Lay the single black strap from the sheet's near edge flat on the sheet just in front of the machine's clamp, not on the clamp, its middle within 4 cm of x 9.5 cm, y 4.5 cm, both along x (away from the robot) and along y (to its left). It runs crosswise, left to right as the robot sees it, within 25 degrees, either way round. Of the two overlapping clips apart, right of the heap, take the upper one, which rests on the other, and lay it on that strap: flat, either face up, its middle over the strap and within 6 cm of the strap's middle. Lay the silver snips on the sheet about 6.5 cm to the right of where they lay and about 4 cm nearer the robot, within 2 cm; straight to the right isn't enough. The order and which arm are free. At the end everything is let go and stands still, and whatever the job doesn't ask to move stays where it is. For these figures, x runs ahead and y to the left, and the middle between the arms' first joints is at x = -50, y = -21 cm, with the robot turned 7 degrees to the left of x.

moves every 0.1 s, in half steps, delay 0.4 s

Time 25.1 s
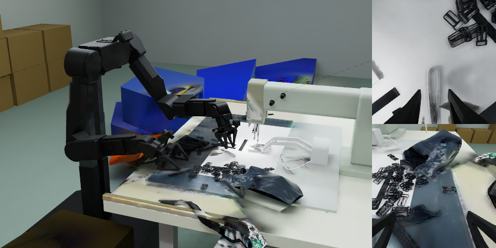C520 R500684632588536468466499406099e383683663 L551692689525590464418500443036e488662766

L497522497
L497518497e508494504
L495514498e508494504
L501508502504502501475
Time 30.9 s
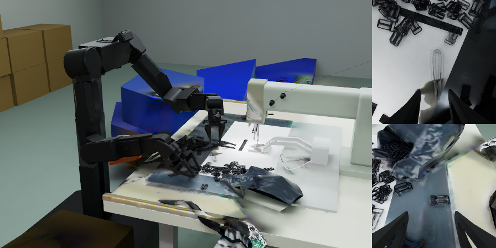C520 R515688617573561469465494406062e404679650 L536684695503591458400499492037e496653781

R505500496 L523508634e490446610
R505498496 L517510619508500499500
R505496496 L512504587
R505496496 L506506557
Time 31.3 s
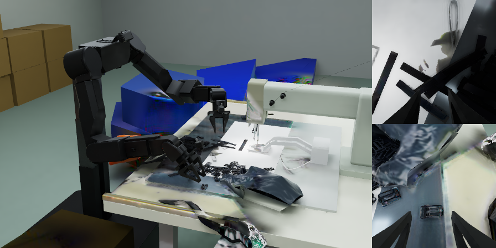C520 R518690613569566470465493406056e410677646 L541682717504590456400501492037e496648800

R505494496 L508506552
R502496495 L508506540499496504500e497478527
L506506528499496504500e500480519
L500514523506496504500
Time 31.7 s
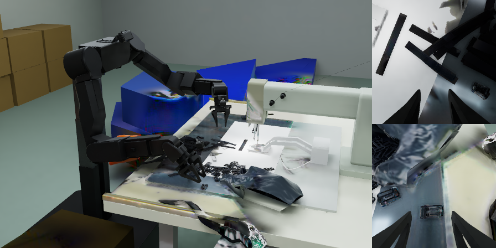C520 R518691613568566470465493406056e411677646 L544682736505591458400502494037e495640815

L501502510
L501500508
L501502508
L501502508
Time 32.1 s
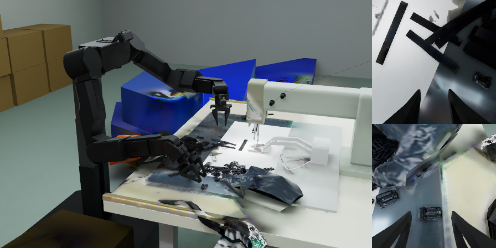C520 R518690613568566469465492406056e411676645 L545683741504591458400501493037e494638819

L501502508
L501502508
L502502506
hold
hold
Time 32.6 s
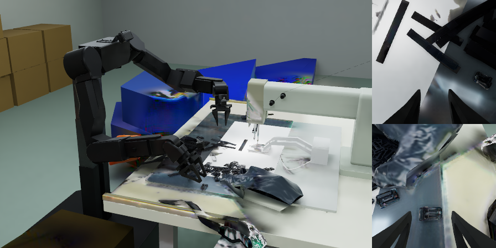C520 R518690613568566469466492406056e411676645 L545683741504591458400500492037e494637819

hold
hold
R505512502
R511522502
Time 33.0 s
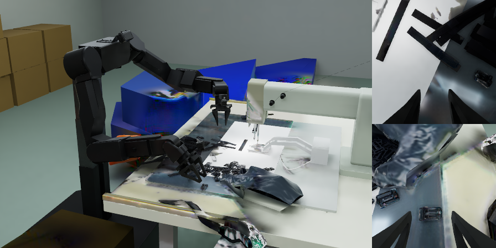C520 R518690613568566469466492406056e411676645 L545683742504591459400500492037e494637820

R508530504
R506530506
R503524508
R500522506
R501516508
R499518509
